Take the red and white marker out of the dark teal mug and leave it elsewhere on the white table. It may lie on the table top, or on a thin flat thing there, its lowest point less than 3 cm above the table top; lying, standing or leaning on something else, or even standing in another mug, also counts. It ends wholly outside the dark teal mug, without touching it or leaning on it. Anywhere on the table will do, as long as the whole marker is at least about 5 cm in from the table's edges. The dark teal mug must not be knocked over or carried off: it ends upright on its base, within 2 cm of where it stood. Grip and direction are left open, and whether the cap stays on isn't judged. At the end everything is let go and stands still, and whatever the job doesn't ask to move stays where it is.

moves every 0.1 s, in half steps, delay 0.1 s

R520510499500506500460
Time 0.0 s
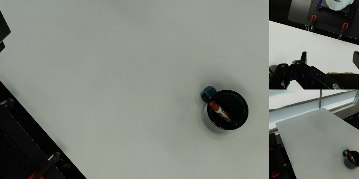C574 R444636309500596471416516552087e372574235

R541518497502512500460
R568530495502522500460
R586540494504528499464
R598546494502530498480
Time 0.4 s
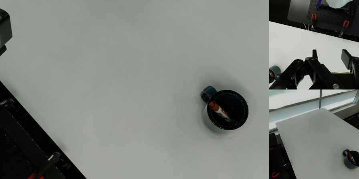C574 R448638308498596472419514556047e373574237

R574534496500522498488
R573534498498522498500
R577532498500524498500
R590532496501528496500
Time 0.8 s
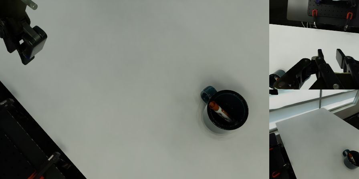C574 R459645307494596474426513566031e377571242

R576522496500524498500
R582522497500524498500
R587524500500526498500
R597528500501528496500
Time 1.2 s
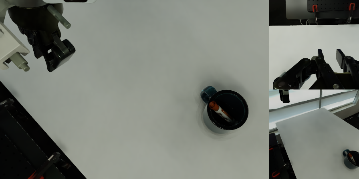C574 R468650306491597477434512574031e383569247

R581522499500522498500
R583526499498524498500
R587528500500526498500
R597530500500530498500
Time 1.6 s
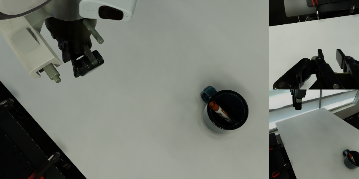C574 R479655305489597479443511581031e390568252

R579524499500524498500
R581528501500524500500
R585530504502526498500
R592534505504530499500
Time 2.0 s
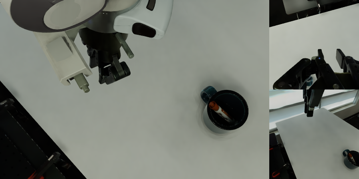C574 R490660304488597481453511587031e398567257

R576526506504524501500
R578530507504526501500
R582534509506528501500
R590538508506530499500
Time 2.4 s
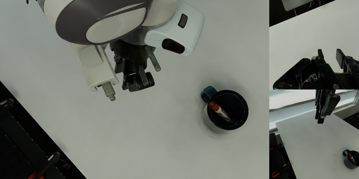C574 R500665302486598483463511592031e406568262

R574530508506524501500
R578534508506526501500
R582536509506528501500
R592542509506532499500
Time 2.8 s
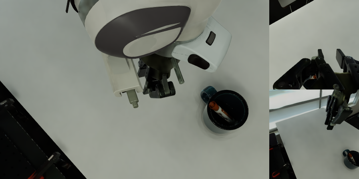C574 R510670302485598486474510596031e415570266

R576532508504526501500
R578538507504526501500
R582540509506528499500
R592544509506530499500
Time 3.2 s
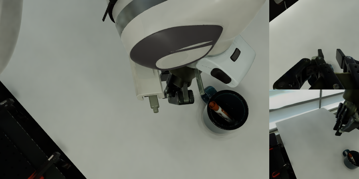C574 R520676301483598489486508599031e424573270

R576534506506524499500
R578538505504526499500
R582542505506528499500
R590548506506530499500
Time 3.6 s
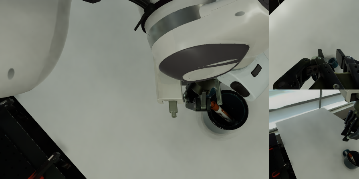C574 R530683301482598493497507600031e433577273

R576538506504524499500
R578542505504526499500
R582546507504528499500
R590550506506530499500
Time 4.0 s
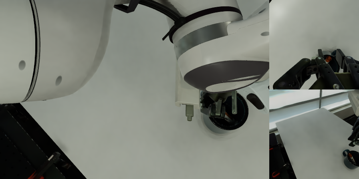C574 R539690300482598497509505599031e441582276

R576540504504524499500
R578544505504524499500
R576542506504524499500
R574538508505526497500
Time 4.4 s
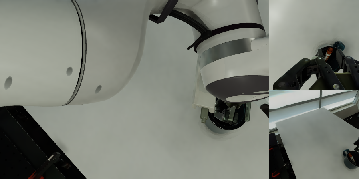C574 R548697299482598500520504598031e449589277

R564530506505520497500
R556526505504518499500
R550522506504516499500
R546518505504516499500
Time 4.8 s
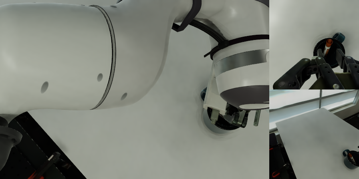C574 R555702299482598503529503596031e455595278

R539514506504514499500
R536512506504512499500
R529508507502510498500
R529508507502510498500
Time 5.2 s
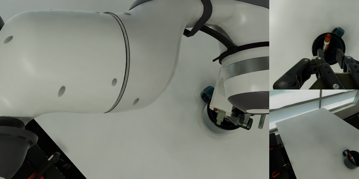C574 R559705299483598504533502594031e458599278

R527508506502510498500
R529508507504510499500
R525506506504508499500
R523504506504508499500
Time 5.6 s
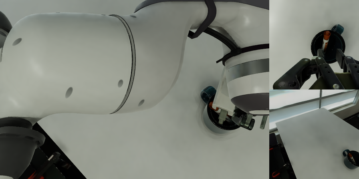C574 R561707299483598505536502593031e460600278

R519500505502506500500
R515498506
R513496508
R511496508
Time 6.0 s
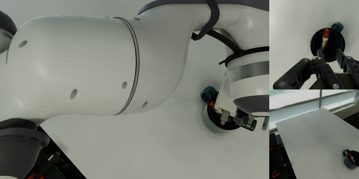C574 R562707299484598505537501593031e461602278

R507496505
R506498503
hold
hold
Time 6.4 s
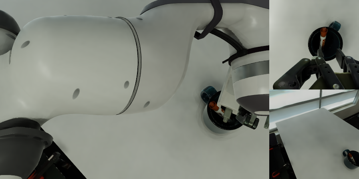C574 R563707300483598506538501592031e461603279

hold
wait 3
R496518501
R493536503500498498500
R489564504500496498500
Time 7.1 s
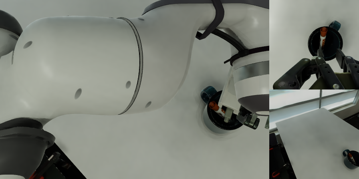C574 R563707300483598506538501592031e462604279

R487588508500494498500
R488582510501494496500
R486584512503492496500
R486576512503492496500
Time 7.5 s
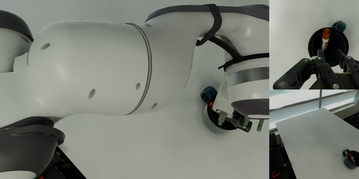C574 R562718300482598505539502592031e464607280

R486558510503492496500
R486552510503492496500
R488544510503492496500
R488540510503494494500
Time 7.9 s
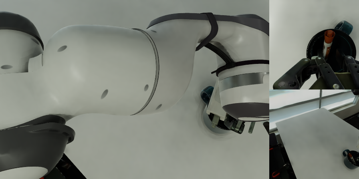C574 R561727301482598505538502593031e466610281

R491532509503494494500
R491528509503494496500
R489524508503494496500
R491522509503494496500
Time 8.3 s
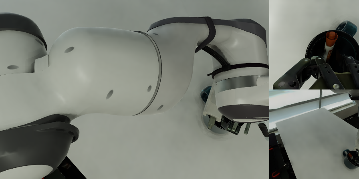C574 R560732301482598505538502593031e466612281

R491524509503494494500
R491518509503494496500
R491520509503494496500
R491518509503494496500
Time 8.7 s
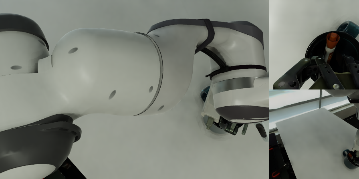C574 R560734301482598505538502593031e467613281

R492516509503494494500
R493512507503494494500
R493508507503494496500
R493504507503492496500
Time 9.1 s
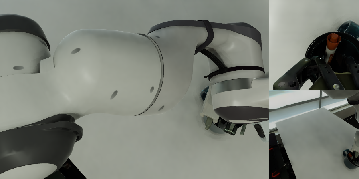C574 R560736301482598505538502593031e467614282

R493504507503492496500
R493504507503494496500
R491500505
R492496501
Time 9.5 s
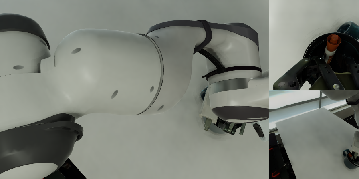C574 R560737302483598506535501594031e467614282

R494490499
R496488499
R496488499
R496490499
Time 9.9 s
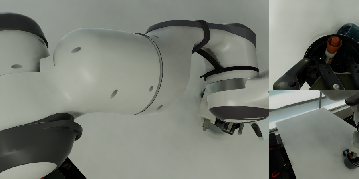C574 R559737302484599506535500594031e467613282

R496496499
hold
hold
R502504500
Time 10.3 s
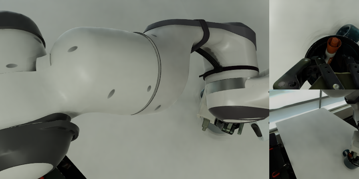C574 R559736302484598506535500594031e466612282

hold
R504502501
R504502501
R504502501
R504502501
R504502501
R504502501
R504502501
R504502501
R504502501500500500469
R504502501500500500469
R504502501500500500471
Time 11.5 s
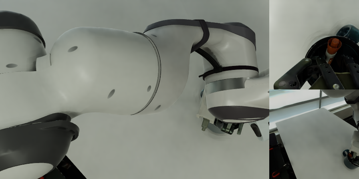C574 R558736302484598506535500594023e466612282

R504502501500500500483
R502502500500500500483
R502502500500500500483
R502504498
R502504498
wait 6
R498484500
R494466501
R487426504
R481386505
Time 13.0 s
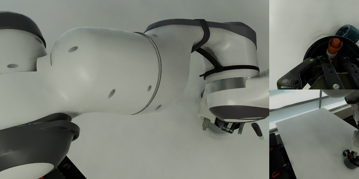C574 R559736302484598506535500594017e466611282

R467348505497502495490
R451322502494502489490
R448360498491502491490
R417396489486502484490
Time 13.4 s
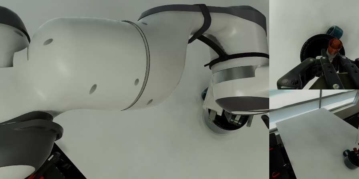C574 R560719305487599508534497594017e461604281

R392432480485502481490
R377454474482502475490
R363470472482502471490
R353478472485502469490
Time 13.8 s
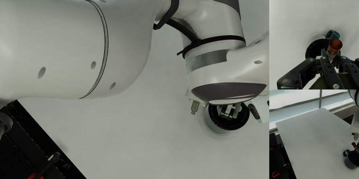C574 R553710304497600503534499594017e450591280

R349486472487502469490
R370488477491502478490
R378502478491502478490
R386514480492500474490
